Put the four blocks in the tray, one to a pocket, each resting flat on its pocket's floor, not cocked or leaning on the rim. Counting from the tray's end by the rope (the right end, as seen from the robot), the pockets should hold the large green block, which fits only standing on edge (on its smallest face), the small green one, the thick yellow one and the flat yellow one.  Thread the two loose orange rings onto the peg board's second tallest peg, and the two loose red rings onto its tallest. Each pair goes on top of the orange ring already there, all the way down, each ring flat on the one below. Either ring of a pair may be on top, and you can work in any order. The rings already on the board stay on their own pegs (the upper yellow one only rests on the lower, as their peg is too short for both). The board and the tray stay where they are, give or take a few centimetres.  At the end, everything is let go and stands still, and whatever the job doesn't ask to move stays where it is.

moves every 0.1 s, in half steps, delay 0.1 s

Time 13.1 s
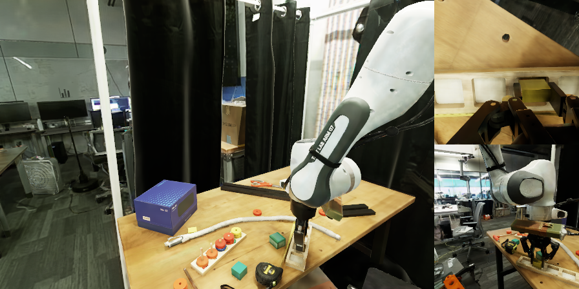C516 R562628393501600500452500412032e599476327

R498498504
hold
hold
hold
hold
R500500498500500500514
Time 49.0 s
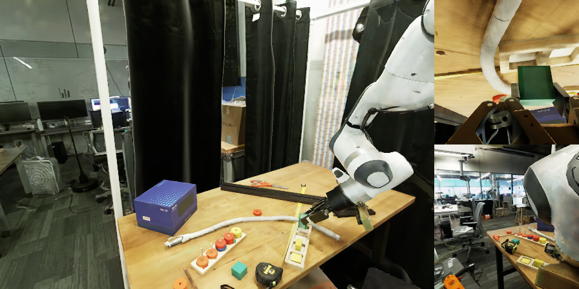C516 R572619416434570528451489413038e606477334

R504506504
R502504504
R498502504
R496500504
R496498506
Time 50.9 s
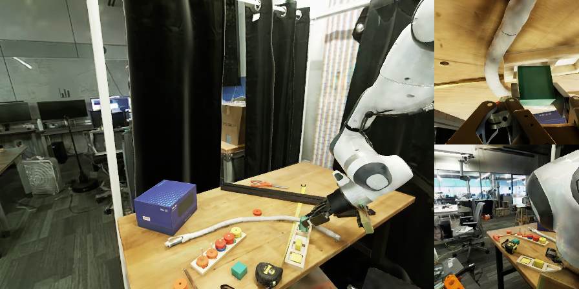C516 R573623416435571527451489413038e605479337

R500506506
R500504506
R502502504
R502502504
hold
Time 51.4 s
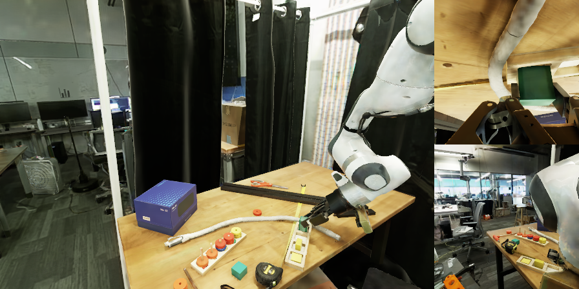C516 R573623418435571527451489413038e605479339

R502504502
R502504500
R500506496504500496490
R498508492510500495490
R499508490516500493490
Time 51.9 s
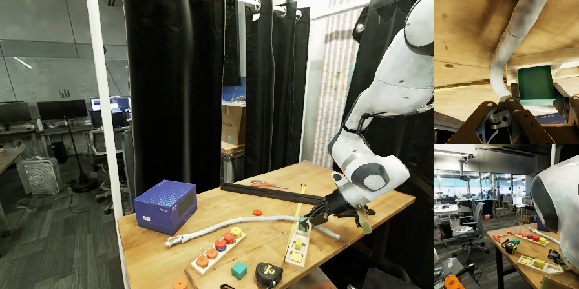C516 R573624418435571529451490413038e604479339

R501512484519500489490
R505510482515498491490
R505508482510498493490
R505504486504498494490
R505502486502500494490
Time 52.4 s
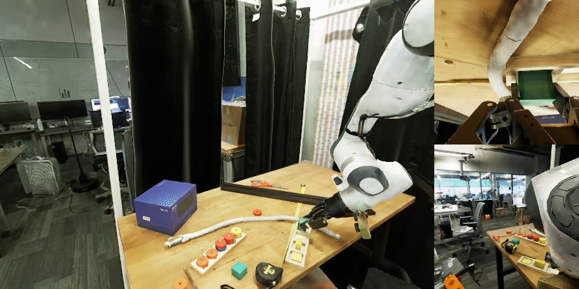C516 R573625418437569535451499413038e604480339

R505502488
R505502488
R503500488
R503500488
R503500488
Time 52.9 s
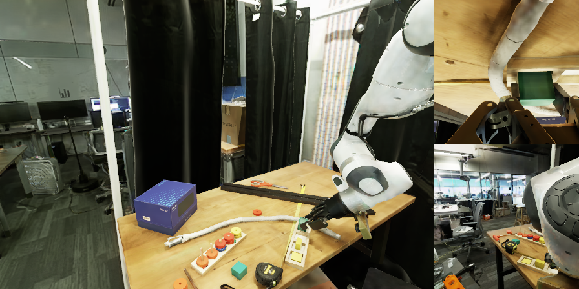C516 R573625418438570535451500413038e604479339

R503500490
R502500492
R500500496
hold
hold
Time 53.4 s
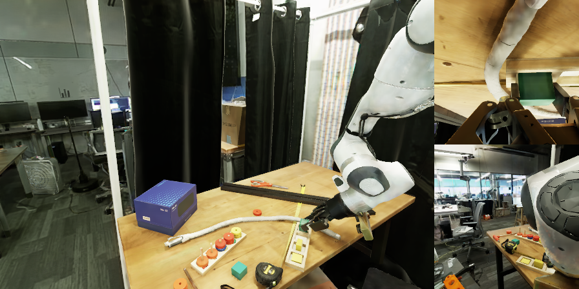C516 R573625416439571535451500413038e604479338

hold
hold
R500500502500498500514
R500500502500498500509
R500500502500498500509
R500500502500500500505
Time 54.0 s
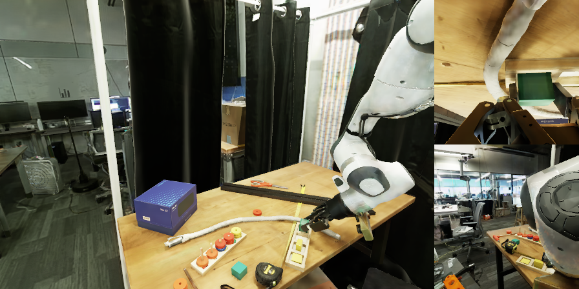C516 R573626416439571535451500413044e604479338

R502498506
R502498506
R502498506
R500498506
R500498506
R500498504
R500498504
R500494502496498494500
R500488500493498486500
R502474498480500467500
R496458496471502450500
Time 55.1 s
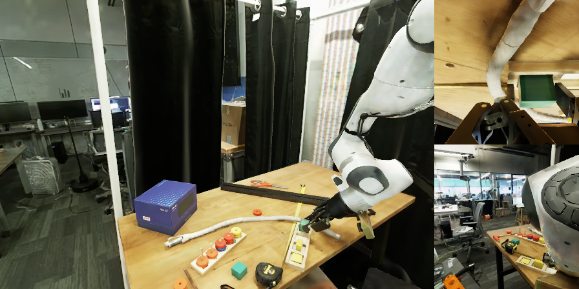C516 R575626416444577531453501412047e604478336

R490442495466504438500
R486432493466506432500
R469436476464510430500e516480425
R459444453462514426500e514484433
R419462419466520436513e506486438
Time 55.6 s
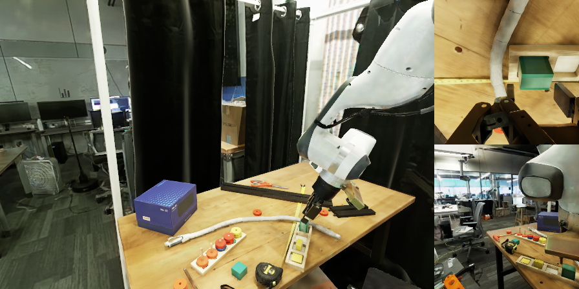C516 R573618417468594515455499411047e603476328

R376474391471526444513e493488442
R344488363477530453511e483490447
R323498345480532461500e475494454
R311504335484534467500e466498466
R309510333487534475500e461502478
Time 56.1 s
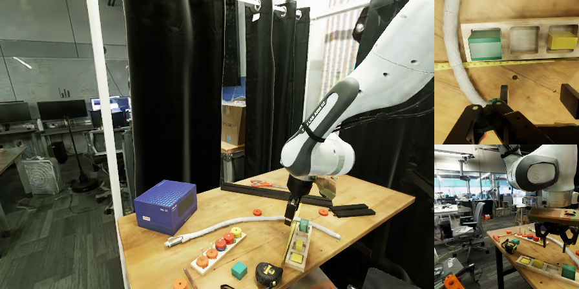C516 R551615405489599506447499415060e600475323

R317514339487532479500
R330514356489530485500
R362518390489526487500
R389524417487524489500
R419542445487520489500
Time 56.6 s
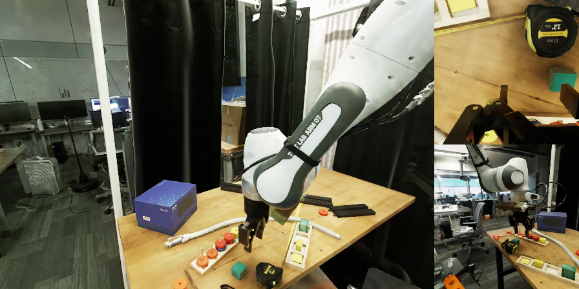C516 R518615379496600505436501423060e593476322

R438556462489516489500
R469558474489512489500
R493556480490508491500
R505540486492506494500e473514520
R507526490494504494500e480508507
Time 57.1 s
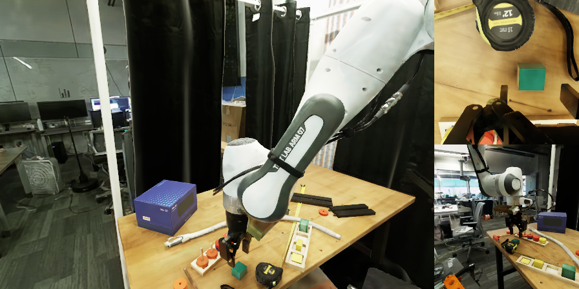C516 R511622374498600502432500426060e587479328

R504516492496504496500
R501510490496504496500
R501510490496504498500
R503510490496506498500
R505510490496504498500
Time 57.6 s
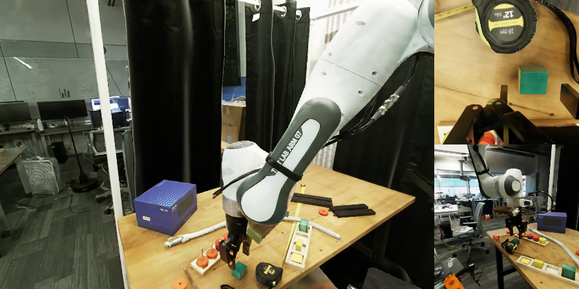C516 R511623374499600502432501427060e586479328

R504510492496504498500
R504506494
R502504496
hold
hold
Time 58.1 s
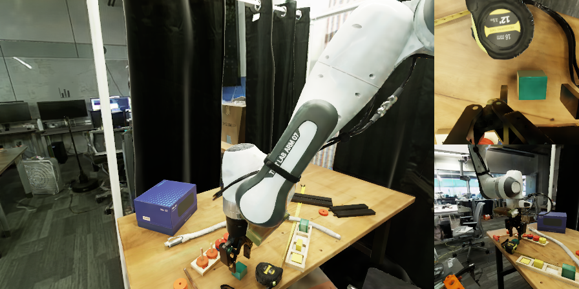C516 R512624373500600500431500428060e585480328

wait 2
R498502502
R496506504
R496512504
R496516502
R498520502
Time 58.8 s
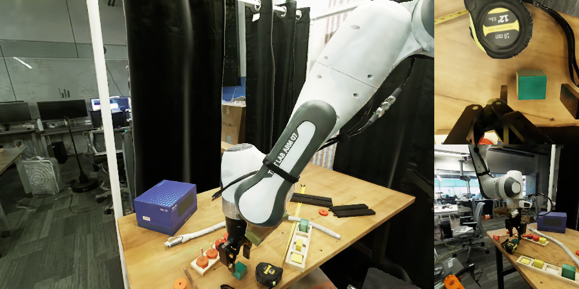C516 R511625373500600500430500428060e584480329

R500520502
R500518504
R500514504
R498510506
R496506508
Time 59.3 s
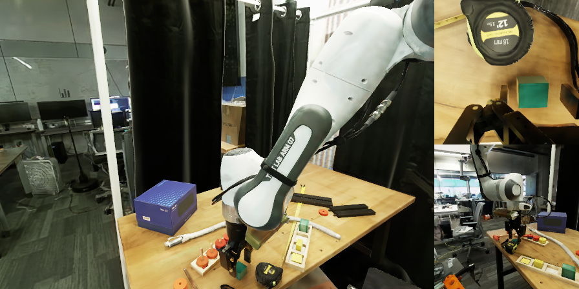C516 R512628372501600498430500429060e583481330

R494504508
R494504508
R496504508504498502460
R498504506504498500460
R498504504502498500460
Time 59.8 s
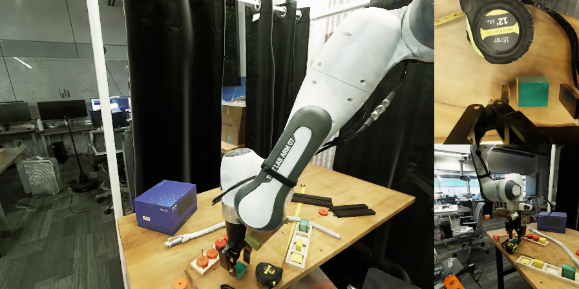C516 R512628373501600499430500428048e583481331

R498502502502498500460
R498500502500500500460
R500500500500500500466
R500500500500500500466
R500500500500500500466
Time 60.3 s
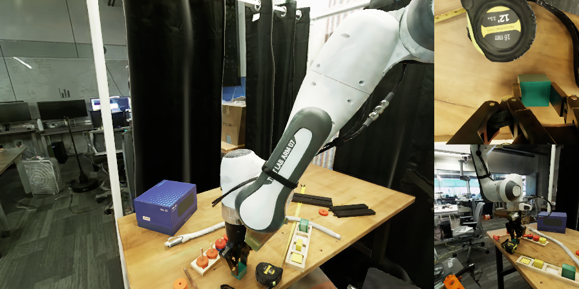C516 R511628373501600500431501428034e583481330

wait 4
R502484500
R502468498
R506426498
R510386495
R548376509498522498490
R583378523498542498490
R630416546498570500490
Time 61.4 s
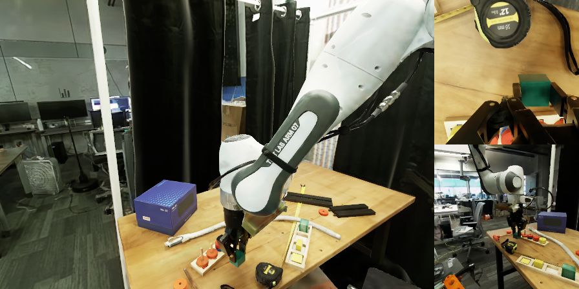C516 R512614377500600501425501434034e589478325

R663454562498590500490
R680484567496602500490
R682498567494608500490
R673498564496608500490
R663496562498606502490
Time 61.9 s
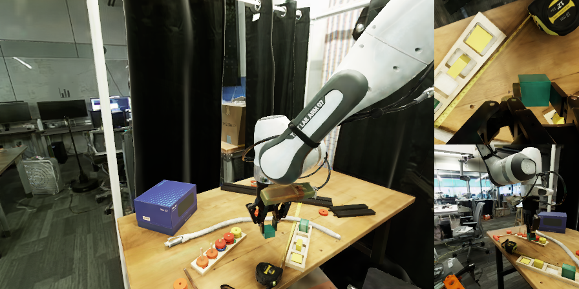C516 R542610394501600501400501491034e600474319

R639504554498596502490
R621512547500584502490
R590532533500564502490
R565550522500548502490
R537564510500530500490
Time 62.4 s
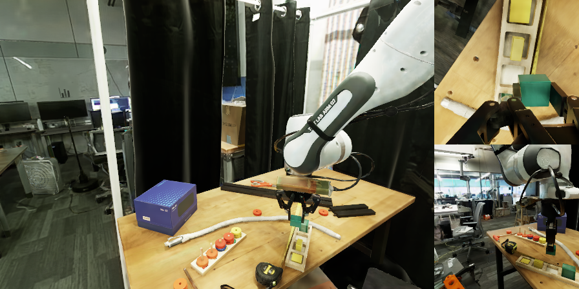C516 R564613406500600500409500542034e603475322

R520570503498518500490
R512558495498508500490
R511542487
R511522489
R511508491
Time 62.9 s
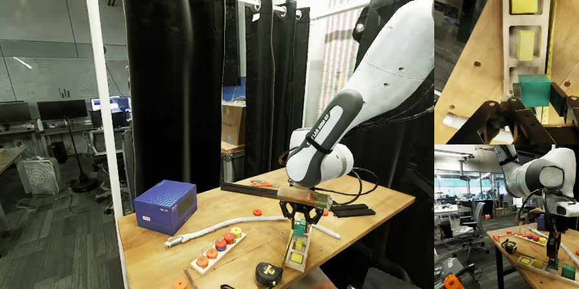C516 R566623406500600499412501548034e600476329

R510500493
R510498493
R511498491
R509498490
R504496492
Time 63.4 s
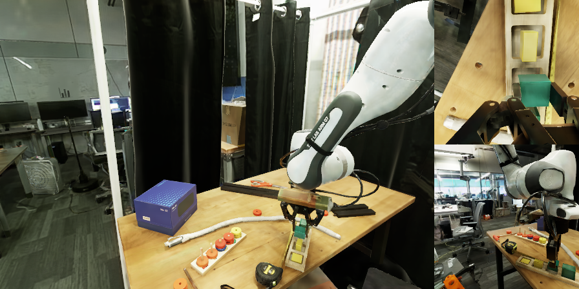C516 R567624406500600499413501549034e600477330

R500494494
R498492496
R498494496
R498496498
hold
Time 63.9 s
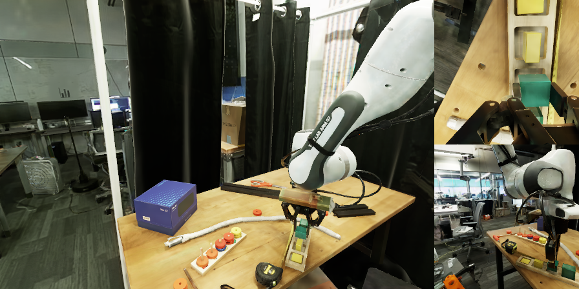C516 R567623405500600500412500548034e601476329

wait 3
R500504498
R500506498
R500510498498500500490
R500510502
R498512504496500500490
R498514504
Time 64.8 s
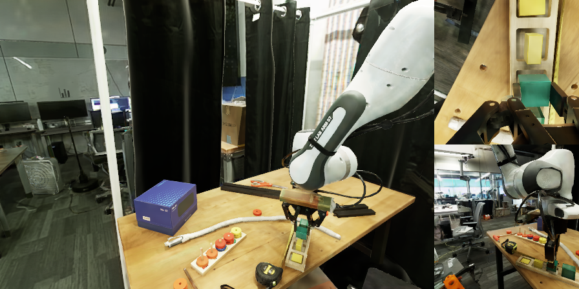C516 R568624404500600499413501549034e601476329

R498516504
R496518506
R496520506496500498490
R496520506
R496520506
R496518508
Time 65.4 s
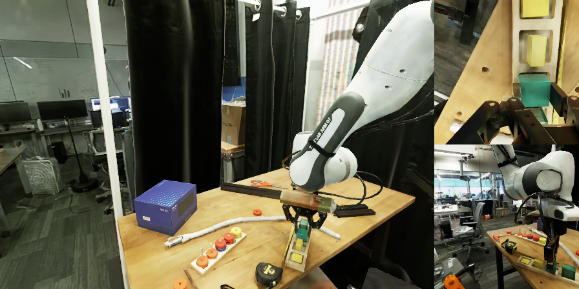C516 R568625403501600498413502549034e600477330

R496518508502500500490
R496520508
R496520506
R498520504
R498520504
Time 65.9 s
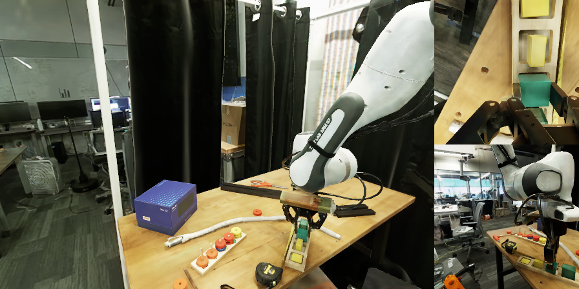C516 R568625404500600499413501549034e600477330

R498520504
R498520504
R498520504
R498520504
R498520504
R498520504
R498520504
R498504502
R500488500
R498484500
R498482500
R500486498
R500490496
R502494494
R502496494
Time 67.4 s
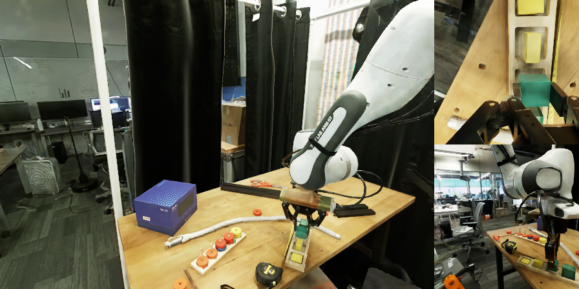C516 R567623405500600500413500548034e601476328

R502498492
R502498492
R500496494
R500496498
hold
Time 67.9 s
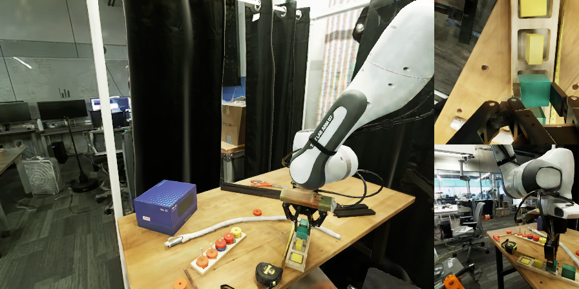C516 R568623404501600499413501548034e601476328

hold
hold
hold
hold
hold
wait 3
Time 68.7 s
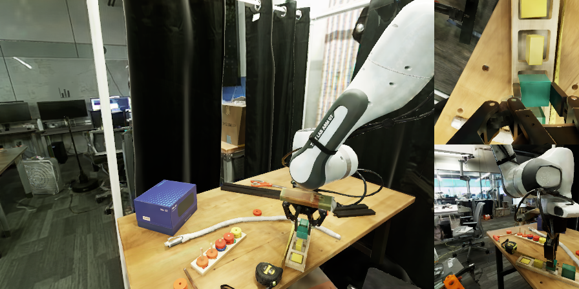C516 R568623404501600499412501548034e601476328

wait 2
R500506502
R500512502496500500490
R500514502
R500518504
R498520506
R498520506496500500490
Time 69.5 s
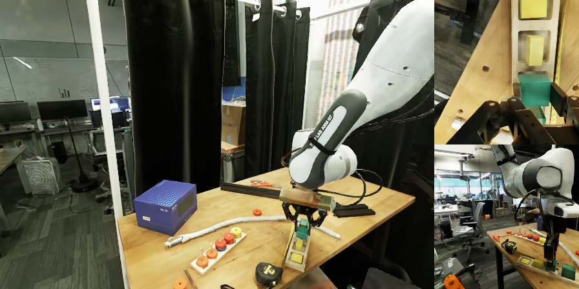C516 R568623403501600498413502548034e601476329

R498518508
R498516508
R498514508
R498512508
R498510508
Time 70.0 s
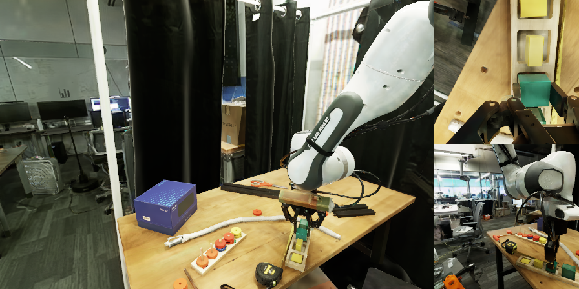C516 R567625404501600497413503548034e600477330

R498510508
R498510508
R498510508
R498510508
R498508508
